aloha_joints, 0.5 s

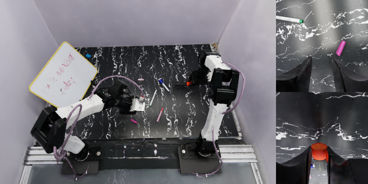R joints -7 123 94 -61 -2 84, 410 -317 46, 1 1 -100, -100 1 -1, 25. L joints -41 81 50 -26 30 56, 209 41 112, 3 -69 -72, -95 19 -23, 36. Camera -192 24 970, 51 -1 -86, -1 -100 0
[-0.718, 1.412, 0.876, -0.461, 0.518, 0.981, 0.34, -0.115, 2.144, 1.636, -1.063, -0.027, 1.474, 0.24]

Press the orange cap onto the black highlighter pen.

[-0.726, 1.556, 0.999, -0.700, 0.546, 1.168, 0.34, -0.113, 2.204, 1.624, -1.004, -0.020, 1.458, 0.00]
